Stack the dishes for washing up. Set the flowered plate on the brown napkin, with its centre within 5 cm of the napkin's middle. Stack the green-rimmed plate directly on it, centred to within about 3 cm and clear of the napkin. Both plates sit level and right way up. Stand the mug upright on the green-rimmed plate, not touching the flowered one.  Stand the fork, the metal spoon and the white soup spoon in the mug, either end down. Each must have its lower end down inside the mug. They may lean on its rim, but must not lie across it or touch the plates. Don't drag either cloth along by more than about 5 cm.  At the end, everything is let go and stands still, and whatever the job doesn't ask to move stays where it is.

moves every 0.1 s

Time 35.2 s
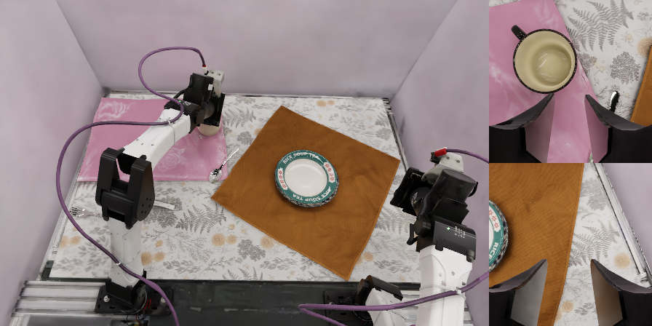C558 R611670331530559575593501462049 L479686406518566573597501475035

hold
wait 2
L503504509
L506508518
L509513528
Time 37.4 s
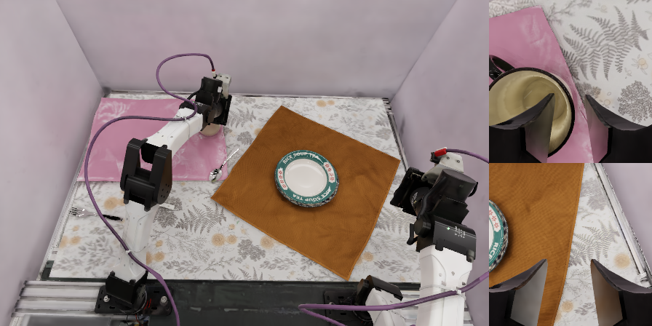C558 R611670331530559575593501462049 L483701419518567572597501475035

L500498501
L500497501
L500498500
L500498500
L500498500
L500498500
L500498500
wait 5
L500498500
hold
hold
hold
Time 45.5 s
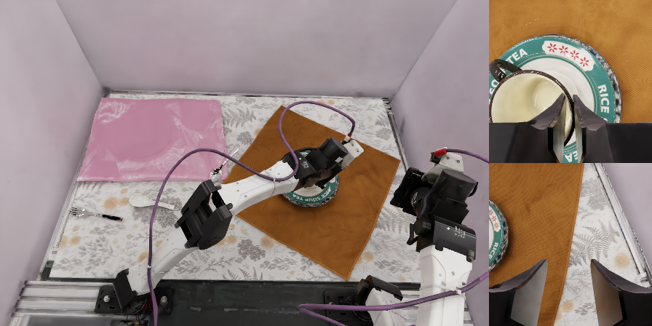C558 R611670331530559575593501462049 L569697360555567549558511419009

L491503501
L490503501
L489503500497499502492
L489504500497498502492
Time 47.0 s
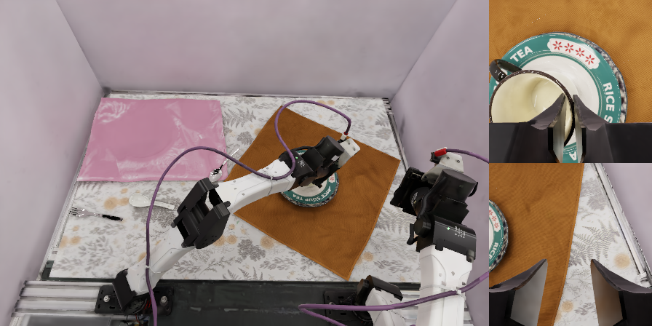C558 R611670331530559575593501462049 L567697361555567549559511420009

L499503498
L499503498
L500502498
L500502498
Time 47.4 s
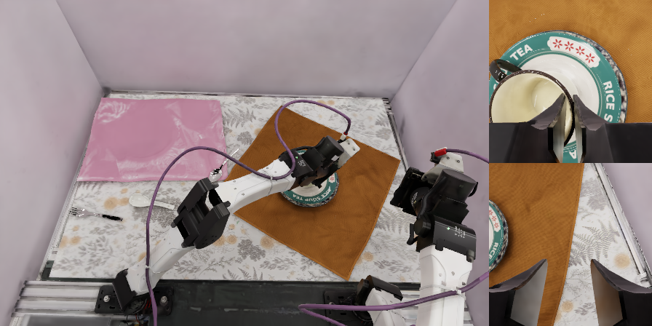C558 R611670331530559575593501462049 L566697360555568549559511420009

L500502499
L501502499
L502502499
L501502499
L501502499
L502502499500500500524
L501502500500500500524
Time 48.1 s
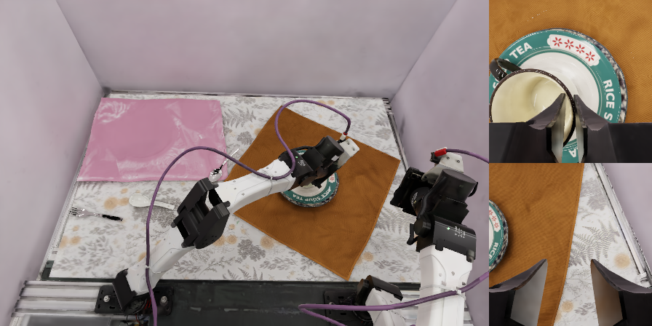C558 R611670331530559575593501462049 L566698360554569549559510420020

L501501500500500500522
L504498503
L505497503
L505497503
L504497504
L504497504
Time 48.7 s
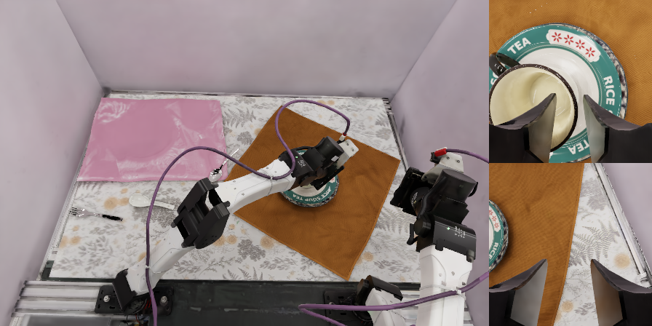C558 R611670331530559575593501462049 L565698360553570548559510420032

L504498504
L503487501
L500478500
L493470497
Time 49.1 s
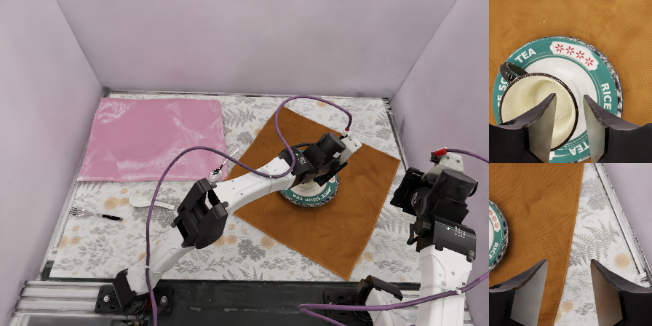C558 R611670331530559575593501462049 L567692361556566550560510420032

L485468494499501503500
L461475488496505509500
L441471483495509513500
L418464481494512515509
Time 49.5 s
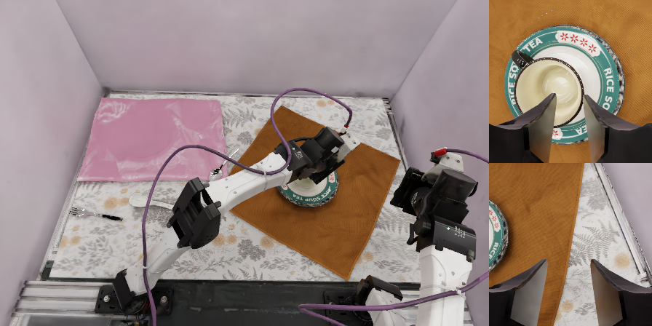C558 R611670331530559575593501462049 L559687359553571547556512418033

L403461480494514516509
L397470478493516517508
L396485473491518519500
L397500469489520521500
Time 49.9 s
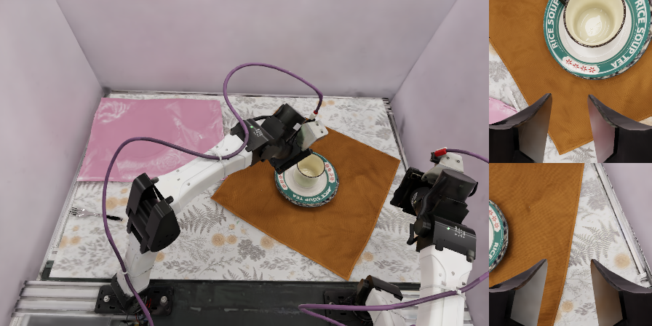C558 R611670331530559575593501462049 L530674357547578540546517413042

L398508466488521522500
L397510464488521521500
L397508462488521520500
L398510461487522519500
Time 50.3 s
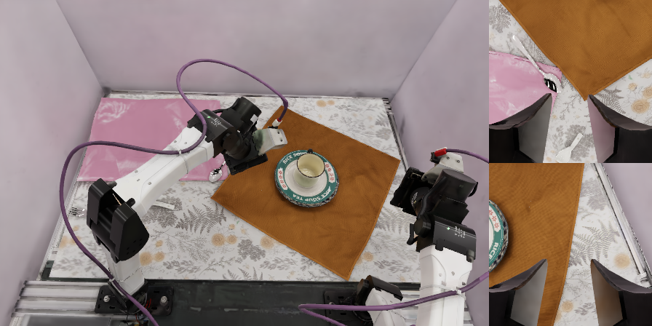C558 R611670331530559575593501462049 L500675353536589529530518407042

L399512461487522519500
L402525461486523520500
L405536459485523520500
L412549460485523520500
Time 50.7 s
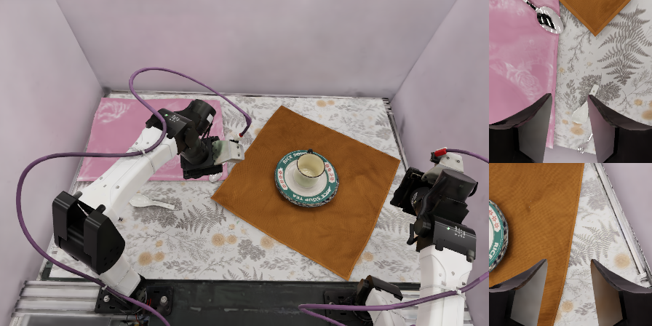C558 R611670331530559575593501462049 L470680348522596518513515402042

L418556463485523519500
L428558468487522517500
L436556474490520515500
L449547480493518512500
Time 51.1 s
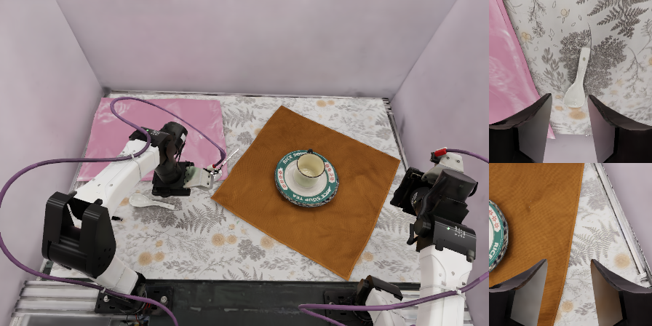C558 R611670331530559575593501462049 L448698341507600503496503400042

L458537484495515510500
L471524487497512507500
L479518487497509505500
L487512485496506503500
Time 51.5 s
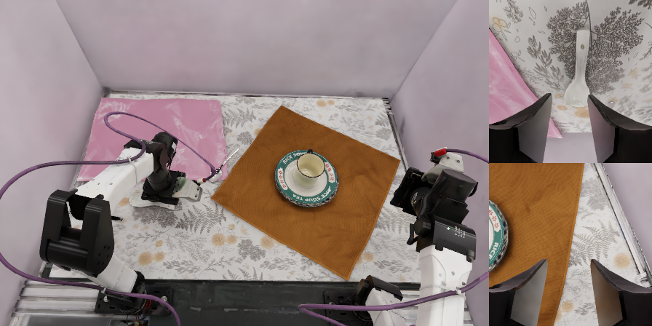C558 R611670331530559575593501462049 L440705341500600503486503401042

L491507484495504502500
L494505482494502501500
L494505480493502501500
L494505479493501501500
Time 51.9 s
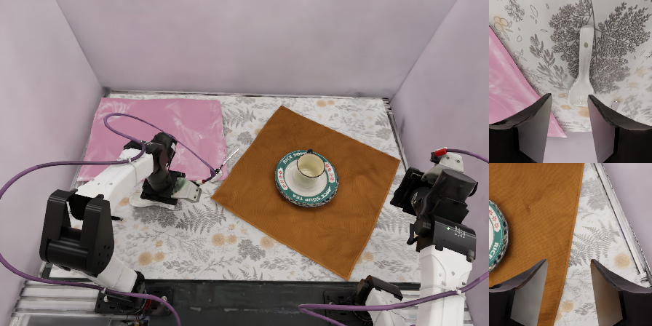C558 R611670331530559575593501462049 L439705342500600505484504401042

L494505479493501501500
L495504480493500501500
L497502485495500500500
L498501490496500500500
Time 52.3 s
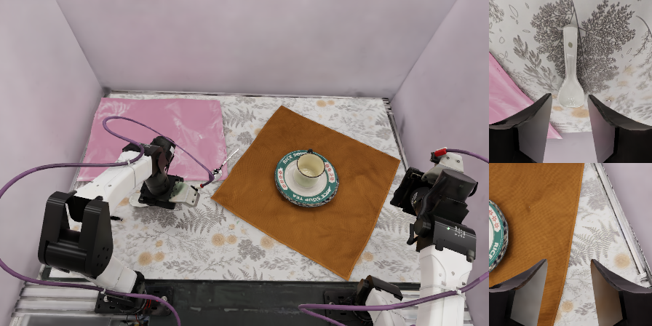C558 R611670331530559575593501462049 L438706338499600501483500401042

L499501494
L500501497
hold
hold
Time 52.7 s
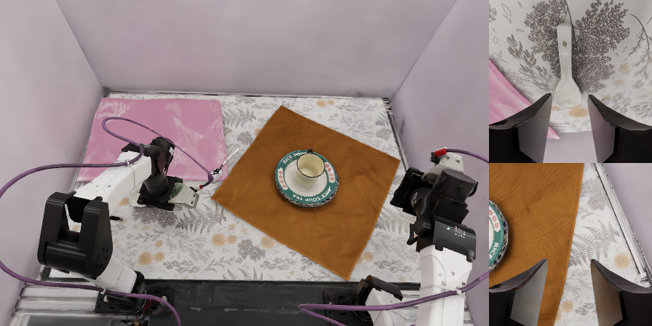C558 R611670331530559575593501462049 L438706337499600499483499401042

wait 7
L507507501
L513513501
L515518501
L516521503
L512521504
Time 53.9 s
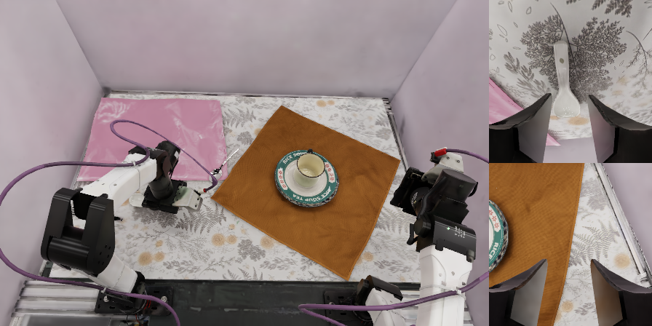C558 R611670331530559575593501462049 L440710336499600497482497402042

L508519505
L506518505
L505517505
L505513505
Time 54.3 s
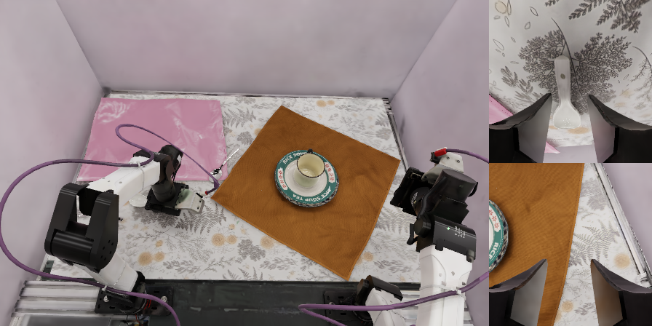C558 R611670331530559575593501462049 L441715336499600497483497401042

L505509504
L505505504
L505504503
L505504502
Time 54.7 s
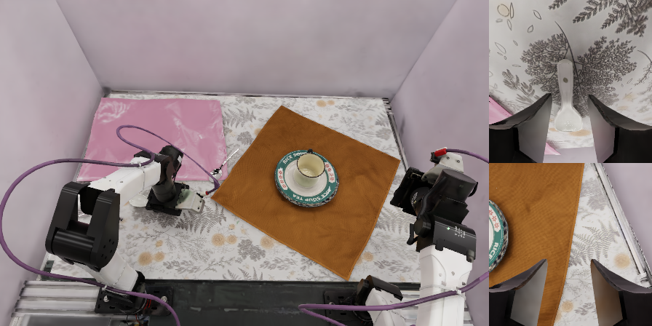C558 R611670331530559575593501462049 L441716337499600498483498401042

L504504502
L503504502
L502503501
hold
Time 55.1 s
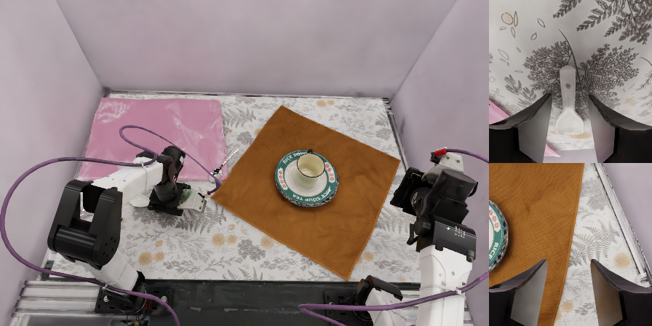C558 R611670331530559575593501462049 L442717337499600498484498401042

hold
hold
hold
hold
L499500500500500500460
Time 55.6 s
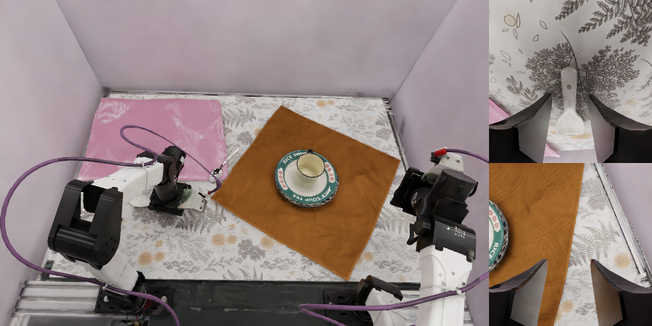C558 R611670331530559575593501462049 L443717338499600499484499401035

L499500500500500500460
L499500500500500500473
L499500500500500500489
L499500500500500500488
L499500500500500500488
L500488500
L501476500
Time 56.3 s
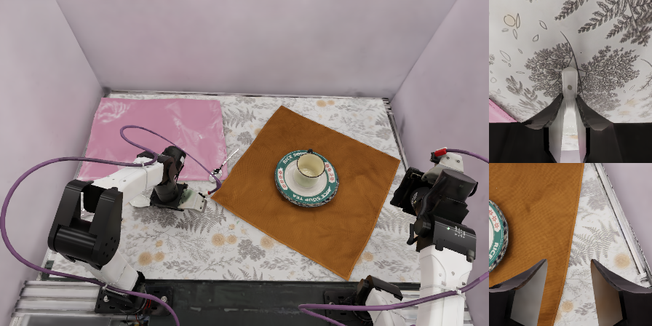C558 R611670331530559575593501462049 L442717337499600498484498401013

L505458501501499497490
L510441506503498494490
L519420510505495488490
L525409507504493483490
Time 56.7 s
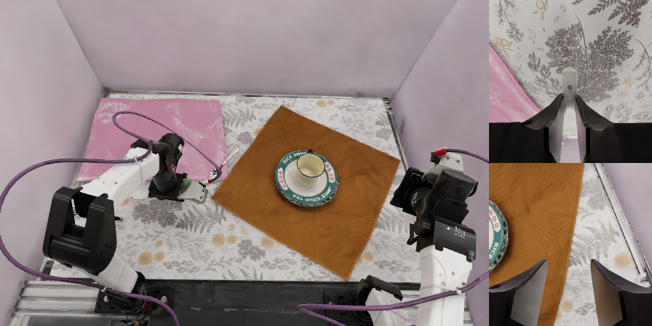C558 R611670331530559575593501462049 L446702341505600501486502401013

L529404502502492480490
L531404496500492479490
L536407493498491477490
L540410493497491476490
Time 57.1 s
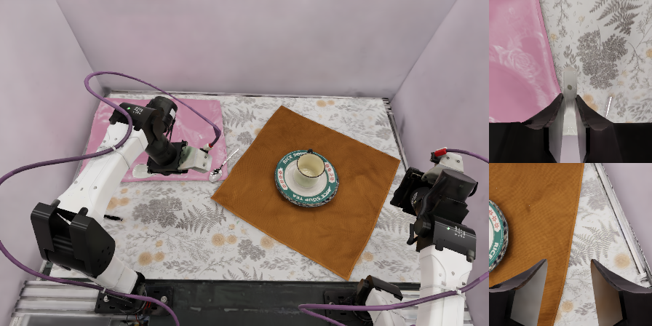C558 R611670331530559575593501462049 L456673346525596509494511401013

L555427496496490475490
L567442499494490474490
L582463502494490474490
L589473508496490473490
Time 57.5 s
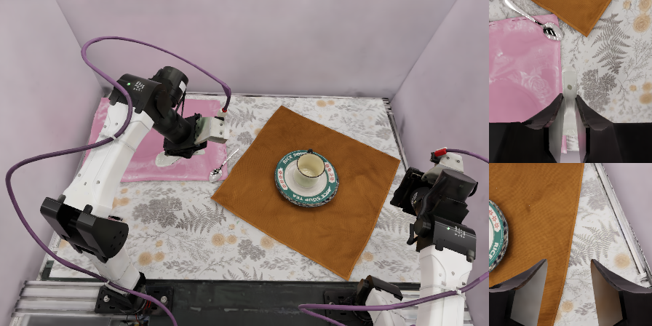C558 R611670331530559575593501462049 L475657347545589510503509400013

L592483515498489474490
L595484524502488473490
L599482532505487472490
L600479536507487471490
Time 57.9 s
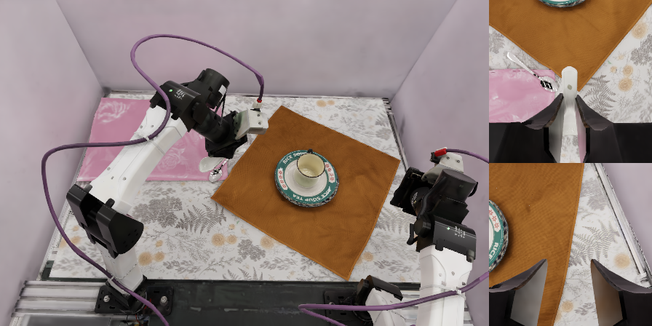C558 R611670331530559575593501462049 L501658350559580511513504401013

L601478537507488471490
L601478538508488471490
L602474539508488469490
L602469540510487468490
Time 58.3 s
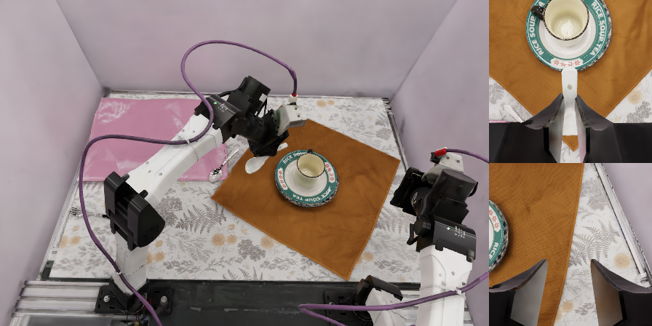C558 R611670331530559575593501462049 L530662356572567516523500403013

L596464540511487469490
L589461539512487471490
L575460535511488474490
L563460532510489477490
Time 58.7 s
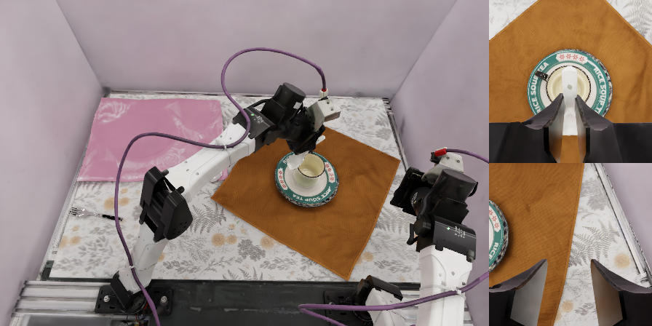C558 R611670331530559575593501462049 L556663363582552525531497405013

L546461526509491481490
L533462521509492483490
L519464515508494487490
L511465511508496489490
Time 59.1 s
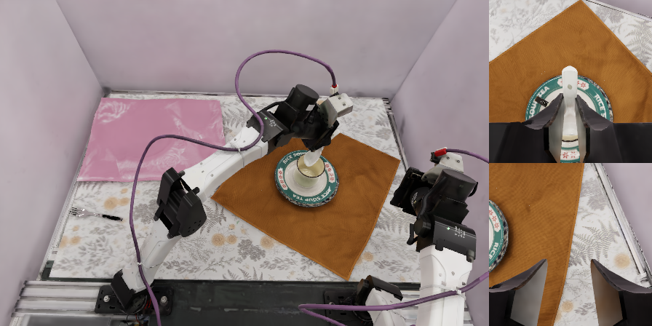C558 R611670331530559575593501462049 L564662367584546530535496406013

L509465510508497490490
L508467509508497491490
L507468509508497492490
L507468509508497492490
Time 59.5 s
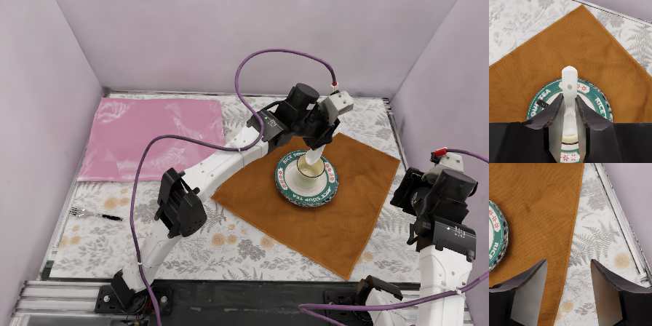C558 R611670331530559575593501462049 L565660368585543532536497407013

L506471507507498492490
L505480504505499494490
L502490502502500497490
L500495500
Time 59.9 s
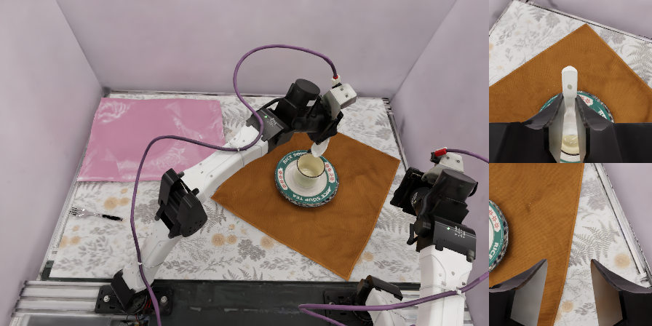C558 R611670331530559575593501462049 L567654370586536535538499407013

L499497499
hold
hold
hold
hold
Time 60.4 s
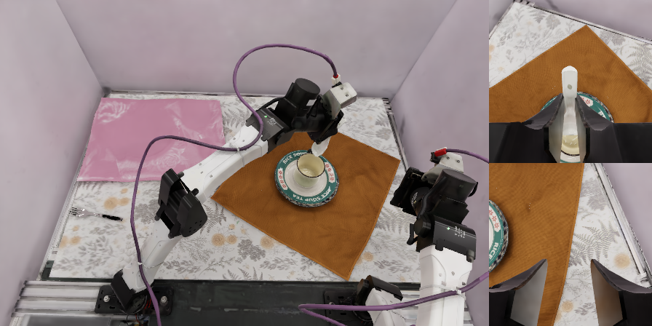C558 R611670331530559575593501462049 L567654370587536535538499407013

hold
L499501499
L499502499
L499502499
L499503499
L499502499
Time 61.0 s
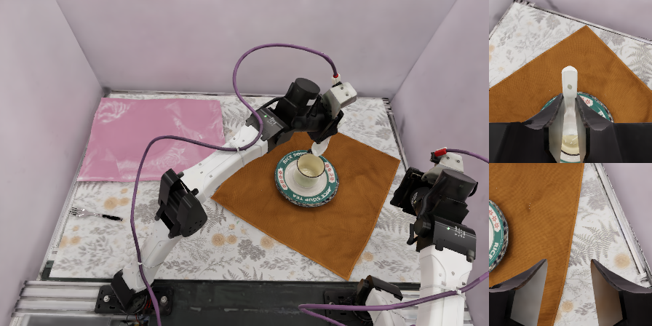C558 R611670331530559575593501462049 L567654370587536535538499407013

L500502499
hold
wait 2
L501511501
L503522503
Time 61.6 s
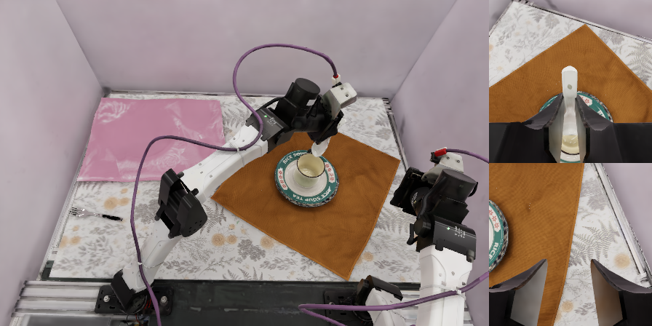C558 R611670331530559575593501462049 L567655370587537534537499407013

L504534505
L504536505
L502528504503500497490
L500522503505500496490
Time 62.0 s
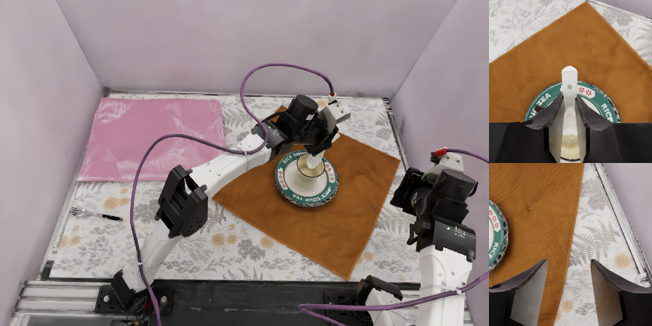C558 R611670331530559575593501462049 L567673370584543532537496407013

L495517500506500495490
L492508499507500493490
L490501498508500492490
L490497500509500491490
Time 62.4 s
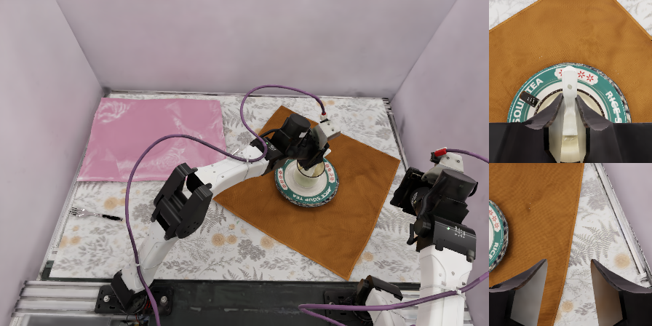C558 R611670331530559575593501462049 L565687367584545531537495407013

L492493502508500492490
L492492504507499493490
L493491505506499495490
L493492505505499497490
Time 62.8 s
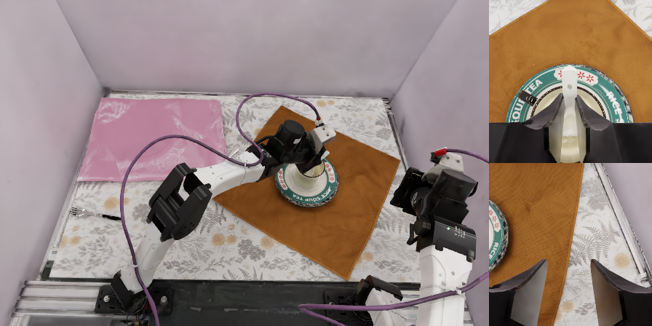C558 R611670331530559575593501462049 L564688367586539532536497407013

L493492505503499498490
L493493504503499498490
L493493504503499498527
L493493504503499499527
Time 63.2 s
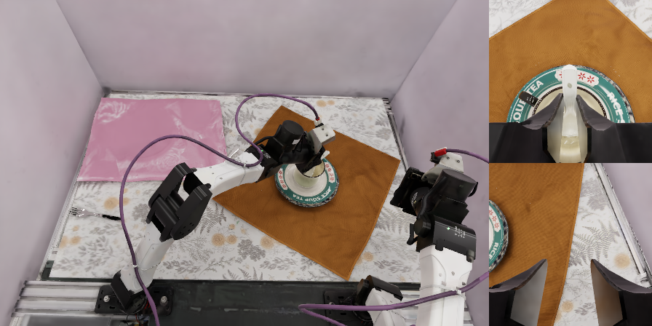C558 R611670331530559575593501462049 L564688367587538532536498407025

L493493504502499499524
L496491503
L498491501
L500495499
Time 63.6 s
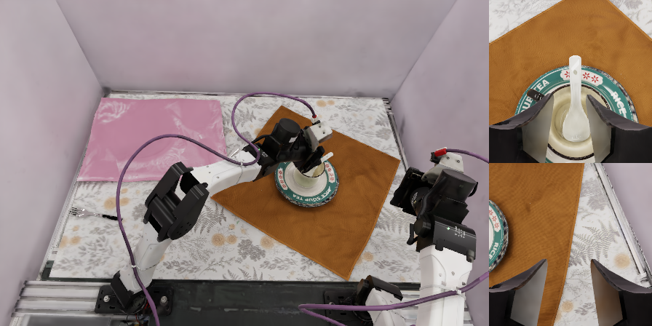C558 R611670331530559575593501462049 L562685368587536534537499407038

hold
L489500494
L478496489
L465488487
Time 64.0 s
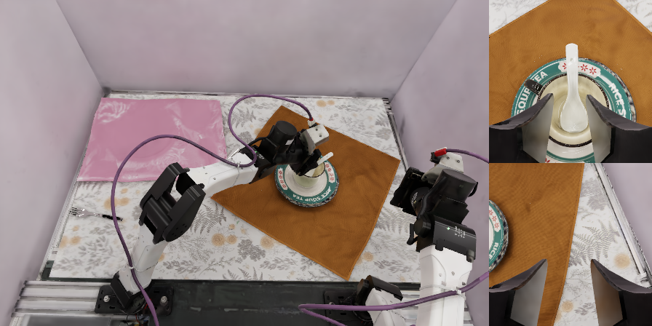C558 R611670331530559575593501462049 L558687366586538533537498407038

L459476490
L452471499497496504500
L448475505491492510500
L443487510485489517500
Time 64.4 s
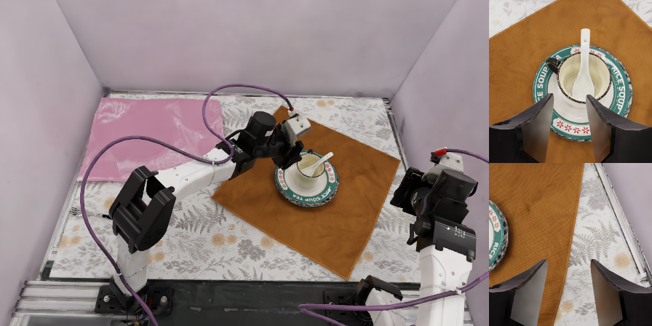C558 R611670331530559575593501462049 L543676366584540537541498409038

L438499512481487521500
L433507514478485524500
L428513512476483526500
L423523511474482529500
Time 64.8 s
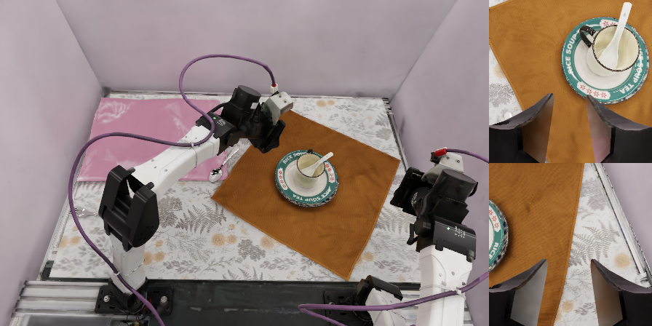C558 R611670331530559575593501462049 L525669373570557542555494417038

L419538510471481531500
L424565507467481534500
L429583502464480535500
L438591496464481535500
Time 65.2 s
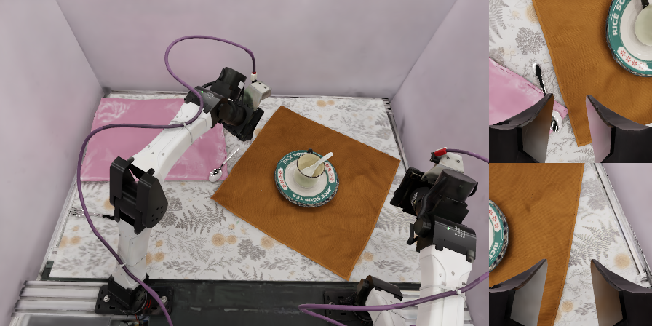C558 R611670331530559575593501462049 L506678381546580538571493430038

L444588492466481533500
L452576491471482529500
L457566490475483525500
L466549489480486520500
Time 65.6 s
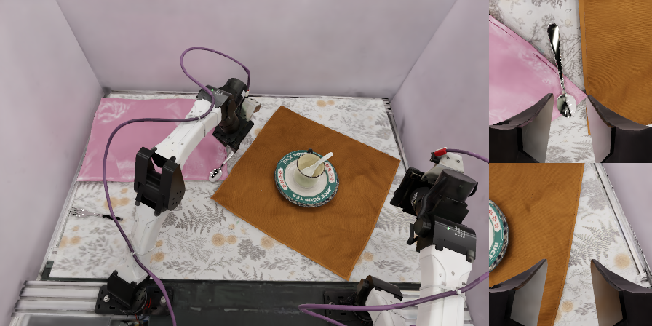C558 R611670331530559575593501462049 L495698382521595523581497441038

L474536489485489515500
L481524489488492511500
L486518489491494509500
L489515491492495507500
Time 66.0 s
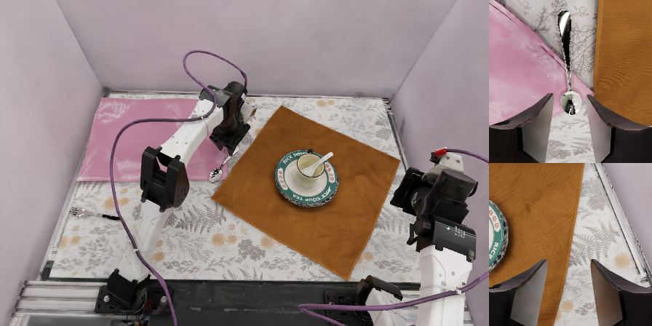C558 R611670331530559575593501462049 L492701382514597519584499445038

L490517491492496506500
L491517491492496506500
L491517492493496506500
L492516492493497505500
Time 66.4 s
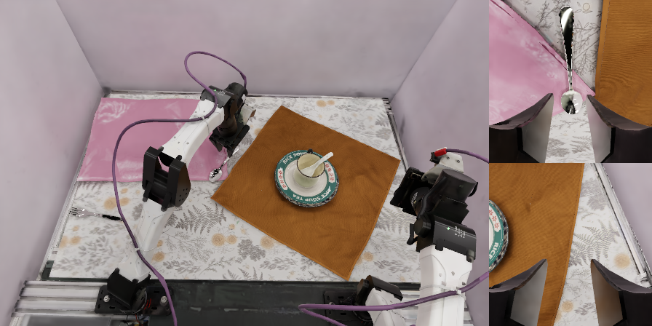C558 R611670331530559575593501462049 L491704381511598516585499447038

L493511492495498504500
L496504495497499502500
L498499498
L500498500
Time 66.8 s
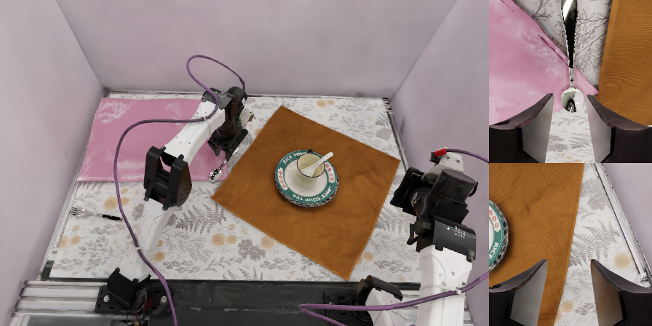C558 R611670331530559575593501462049 L489706379508599512586500448038

L501498501
L501498501
hold
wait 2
L504507506
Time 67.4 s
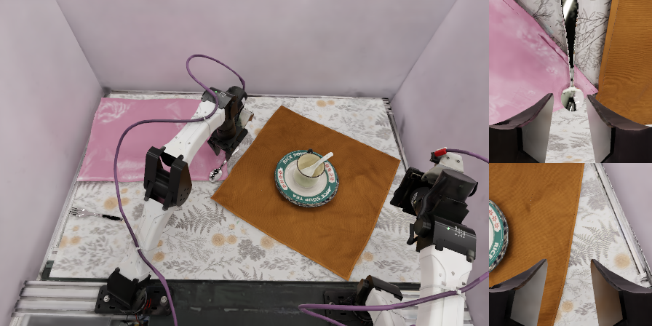C558 R611670331530559575593501462049 L489705380508599513586500449038

L508513512501499500500
L509519514
L508524511
L504523503497499501500
